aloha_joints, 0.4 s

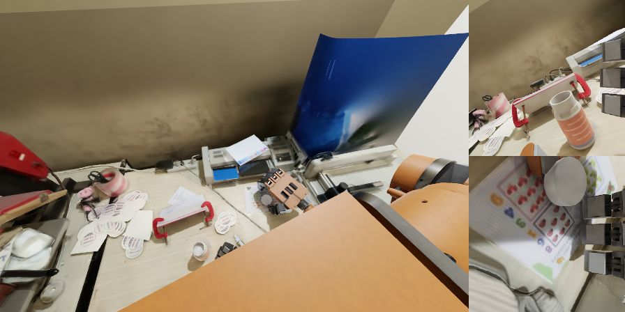R joints 63 -89 -67 -89 -47 -51 41, 339 -339 20, 0 0 -100, -82 57 0, 62, tips -132 -48 136, -164 -119 132, -142 -148 130, -117 -173 117. L joints -92 -81 23 102 -128 57 31, 161 63 115, 84 54 -1, 52 -81 28, 93, tips -132 48 138, -186 153 123, -160 182 121, -132 205 110. Torso joints 599. Base. Head -25 48. Camera 83 -25 783, 59 -27 -76, -42 -91 0
[-1.607, -1.414, 0.402, 1.779, -2.228, 0.991, 0.539, 0.77, -0.132, 0.048, 0.138, -0.186, 0.153, 0.123, -0.160, 0.182, 0.121, -0.132, 0.205, 0.110, 1.099, -1.552, -1.167, -1.550, -0.827, -0.893, 0.714, 0.55, -0.132, -0.048, 0.136, -0.164, -0.119, 0.132, -0.142, -0.148, 0.130, -0.117, -0.173, 0.117, 0.599, 0.000, 0.000, 0.000, -0.437, 0.839]

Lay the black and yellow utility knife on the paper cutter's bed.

[-1.607, -1.414, 0.402, 1.779, -2.228, 0.991, 0.539, 0.76, -0.132, 0.049, 0.137, -0.186, 0.153, 0.123, -0.161, 0.182, 0.121, -0.131, 0.205, 0.110, 1.071, -1.543, -1.178, -1.629, -0.843, -0.843, 0.770, 0.55, -0.132, -0.048, 0.136, -0.165, -0.120, 0.132, -0.143, -0.149, 0.130, -0.119, -0.175, 0.117, 0.599, 0.000, 0.000, 0.000, -0.440, 0.839]
